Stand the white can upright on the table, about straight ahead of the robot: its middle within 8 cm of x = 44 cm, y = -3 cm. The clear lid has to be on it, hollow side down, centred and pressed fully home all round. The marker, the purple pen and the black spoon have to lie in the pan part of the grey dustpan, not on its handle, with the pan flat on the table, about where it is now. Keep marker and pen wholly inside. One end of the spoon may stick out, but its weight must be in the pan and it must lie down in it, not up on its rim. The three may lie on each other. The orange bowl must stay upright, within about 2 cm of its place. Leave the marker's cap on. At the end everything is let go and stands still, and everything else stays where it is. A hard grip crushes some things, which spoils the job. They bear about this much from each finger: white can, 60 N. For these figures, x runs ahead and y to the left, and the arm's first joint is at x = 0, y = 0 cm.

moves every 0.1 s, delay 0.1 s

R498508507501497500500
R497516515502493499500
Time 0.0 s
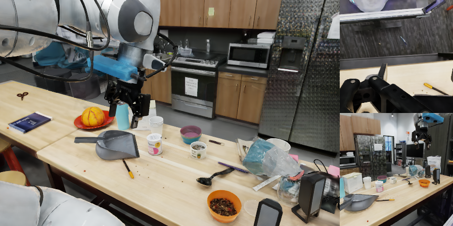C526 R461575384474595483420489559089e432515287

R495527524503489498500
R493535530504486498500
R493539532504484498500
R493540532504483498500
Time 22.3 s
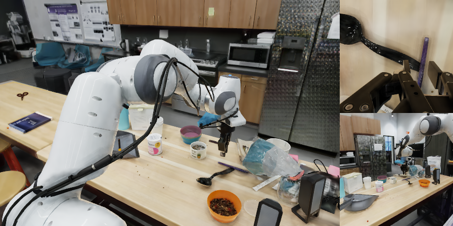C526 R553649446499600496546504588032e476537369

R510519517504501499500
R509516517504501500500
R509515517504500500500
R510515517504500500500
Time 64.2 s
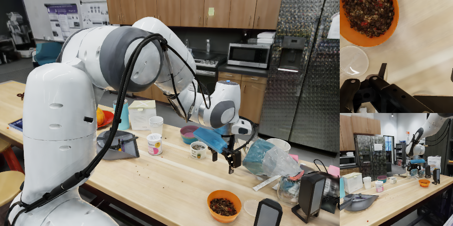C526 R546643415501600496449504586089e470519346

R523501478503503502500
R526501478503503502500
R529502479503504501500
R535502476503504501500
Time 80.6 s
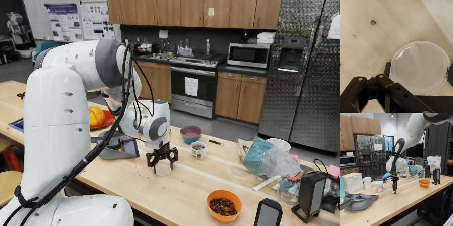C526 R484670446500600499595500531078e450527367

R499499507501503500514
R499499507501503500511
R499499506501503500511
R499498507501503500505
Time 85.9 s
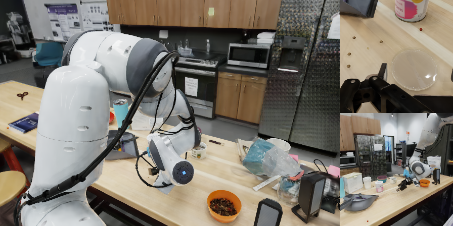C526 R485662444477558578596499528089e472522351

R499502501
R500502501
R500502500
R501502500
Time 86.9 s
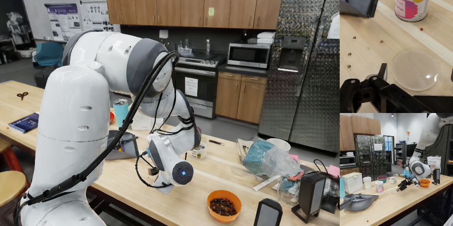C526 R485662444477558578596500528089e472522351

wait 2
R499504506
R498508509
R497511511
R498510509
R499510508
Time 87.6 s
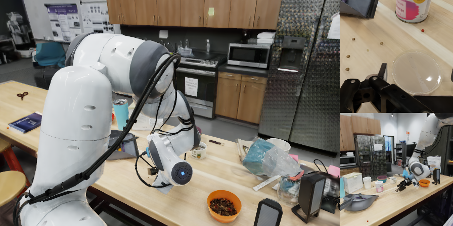C526 R484664447477557579596500528089e473523353

R500509508
R500508508
R500508508
R500509507
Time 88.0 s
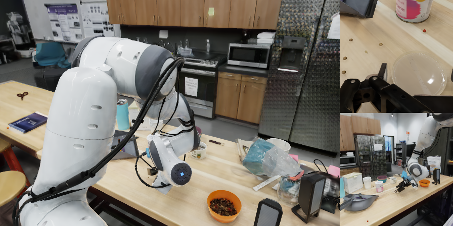C526 R483666449477557579596500528089e475525356

R500507505
R501506503
R502504501
R502502500
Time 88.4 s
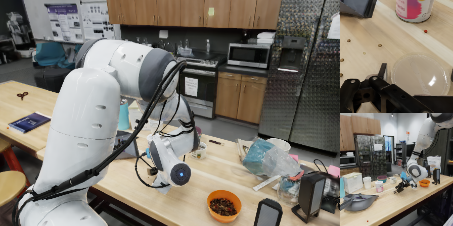C526 R483667450476556579596500529089e475527357

R502502500
hold
R501502499
R501502499
hold
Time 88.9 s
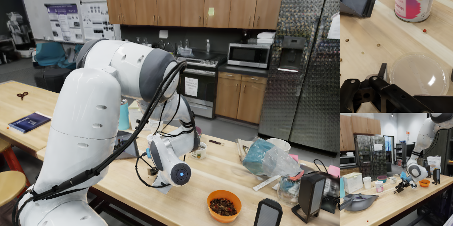C526 R483668450477557579596500528089e475527357

hold
hold
hold
hold
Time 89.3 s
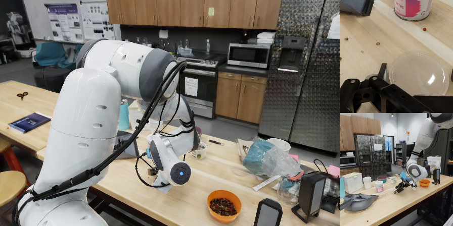C526 R484668450477558578596500528089e475527357

R499499500500500501460
R499499500500500501460
R499499500500500501460
R499500499500500501460
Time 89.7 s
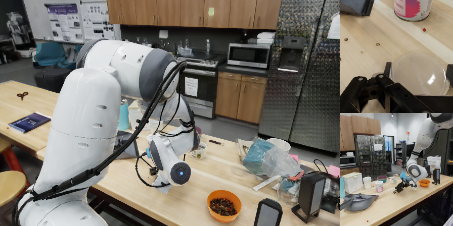C526 R484668450477558579596500528078e475527357

R499500499500500501460
R499500499500500501460
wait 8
R499489499
R499478499
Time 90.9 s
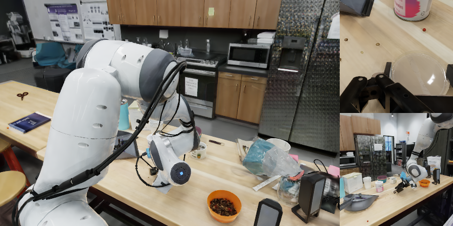C526 R484668450477557579596500528078e475526357

R499464499502495493490
R500452498504490486490
R500458496508477468490
R499469493513466453490
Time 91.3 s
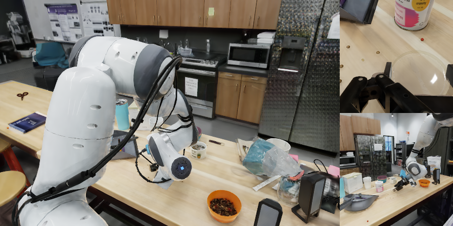C526 R484660452477557579593490535078e472524354

R497482492515461445490
R497491492511469457490
R498495493512467454490
R500494495515463448490
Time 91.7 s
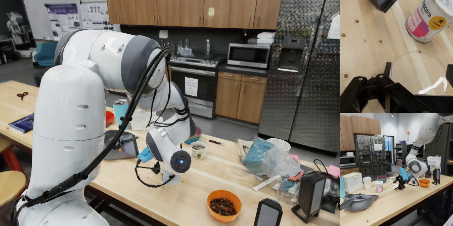C526 R483657451477558578566451556078e469521352

R500493496517459443490
R500492497514468455490
R499491498515466454490
R499490499517462449490
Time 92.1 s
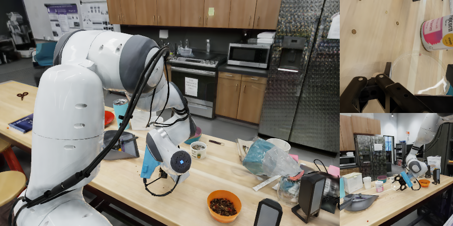C526 R484658450477559577513423563078e468521352

R499489499519457442490
R499489499520456440490
R499489499515467455490
R499489499516466454490
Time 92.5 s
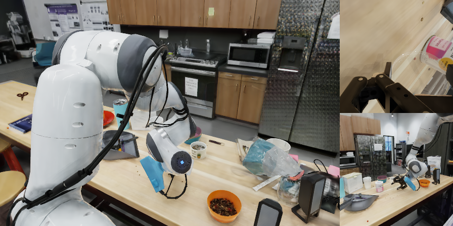C526 R484658450477559577444427539078e467521353

R499489499517462449490
R499488498519456441490
R499489498520454438490
R499501498517461448490
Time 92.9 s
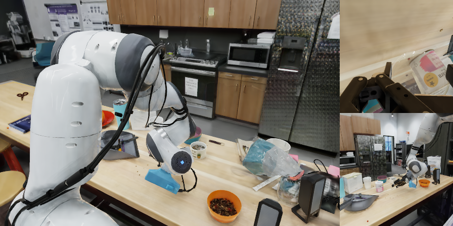C526 R484658451477559577407464500078e466521354

R499513498514469459490
R500519495510480474490
R502522494507489485490
R504520492502494491490
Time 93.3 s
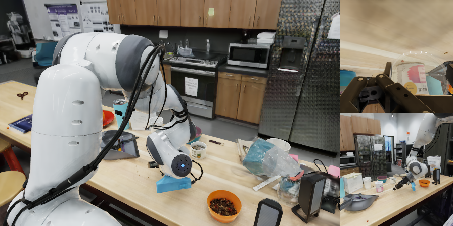C526 R483661450476559577403493476078e466522355

R506519488497497492490
R507522482488498491490e489503509
R509527476480498490490e485502510
R509529473474498489490
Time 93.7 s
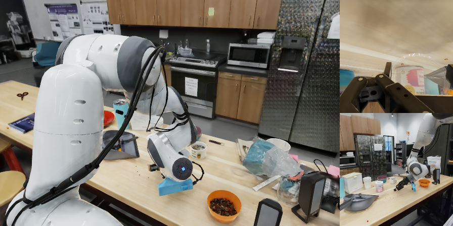C526 R484664447478563575404497474078e465523357

R507525476472497489490
R506519482472498489490
R506515486473498490490
R506513487473499490490
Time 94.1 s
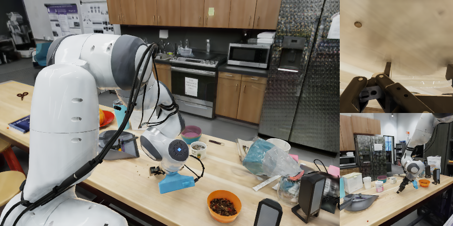C526 R486669441483583554404498472078e461523358

R506514487473499490490
R505513489476500491490
R504512490480500493490
R503511490479500493490
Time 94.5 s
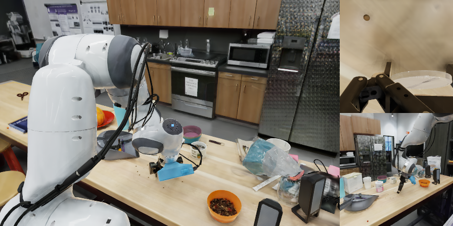C526 R486670440489594532404499472078e456523360

R503509490477500492490
R502507491474500492490
R501505495477500493490
R501503500482500495490
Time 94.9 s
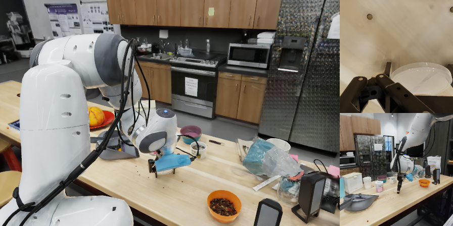C526 R486670439496599514404500472077e451523362

R502502503487499496490
R502502506492499498514
R502502508495499498512
R502501509496498499512
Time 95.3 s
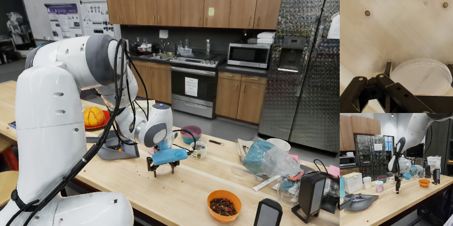C526 R486671440499600502404500474083e447525365

R502501508497498499505
R502499506498498499500
R502497504
R502497502
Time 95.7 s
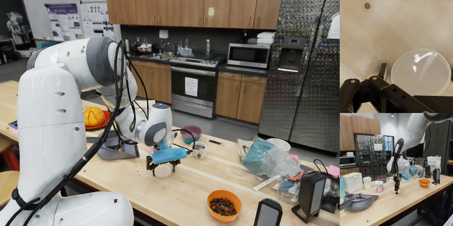C526 R486672441500600501404500474089e446527366

R502497502
R502497502
R502497502
R501498501
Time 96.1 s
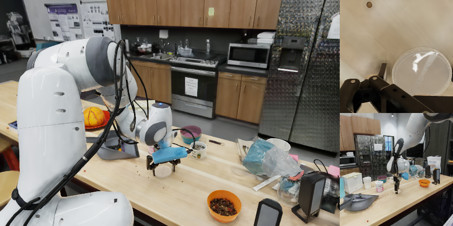C526 R486671442500600500404500472089e446527366

hold
hold
hold
hold
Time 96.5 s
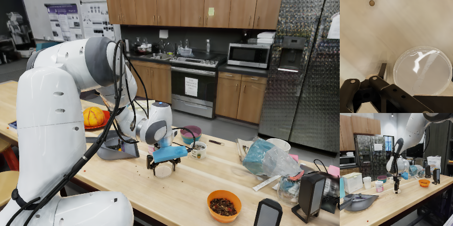C526 R486671442500600500404500472089e446527367

R500500500500500500460
R500500500500500500460
R500500500500500500460
R501502499500500500460
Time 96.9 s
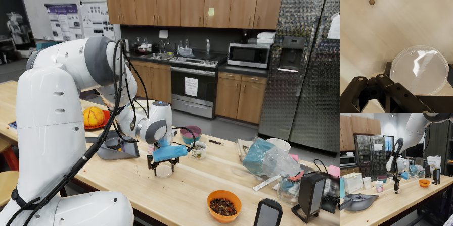C526 R486670442500600500404500472077e446527366

R500502499500500500460
R500501499500500500460
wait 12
R500490499
R500479499
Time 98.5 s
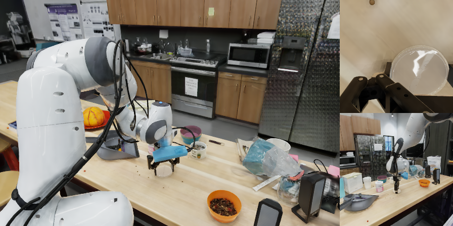C526 R486670442500600500404500472077e446527366

R499456499
R496436501
R491422508501503502490
R487417513501505503490
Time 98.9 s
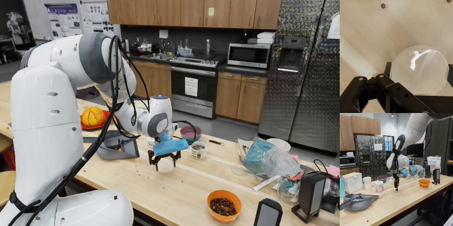C526 R488662443503600498404502472077e445524362

R484432523499508503490
R482449530498510503490
R483465536497511502490
R484482542496512500490
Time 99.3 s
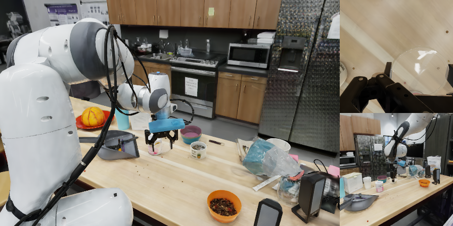C526 R484642449500600497402500480077e446519355

R485494547495512499490
R484502552495513500490
R486506541496509501490e495526537
R486507543496510501490e497529538
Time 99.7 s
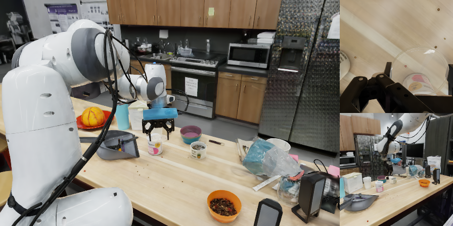C526 R481637460502600492400501492077e443523361

R486506544497511502490
R486503546497512503490
R486503542498510503490
R487507537498508503490
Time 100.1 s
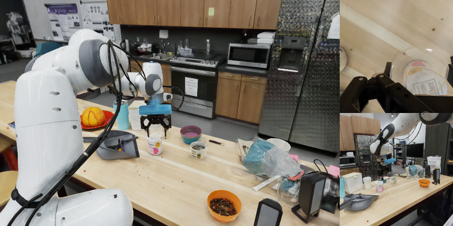C526 R478638470502599488400503503077e441531371

R488510532499507504490
R488510528499506504490
R489509524499505504490
R489507521500504504490
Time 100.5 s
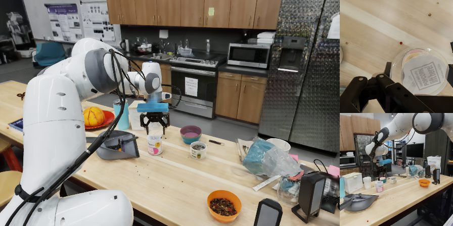C526 R476641477502599485401504510077e441538377

R489506519500503505490
R489505518500503505490
R489505517500503505490
R489505517501503505490
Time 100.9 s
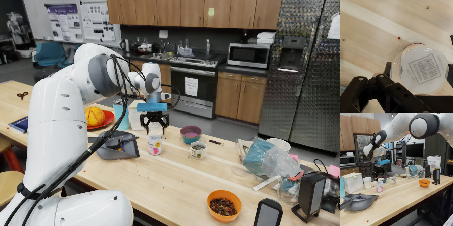C526 R476642480503599483401505513077e441542381

R489504514501503505490
R490503511501502505490
R490502509501501505490
R490501508501501505490
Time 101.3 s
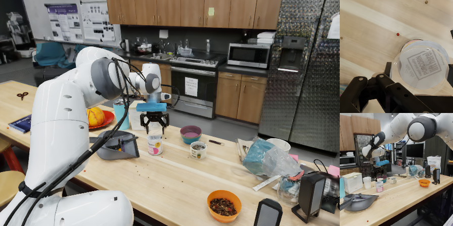C526 R475644483503599483401505515077e441545383

R490500507501501506490
R490500506502500506490
R493500505501500504490
R496500503
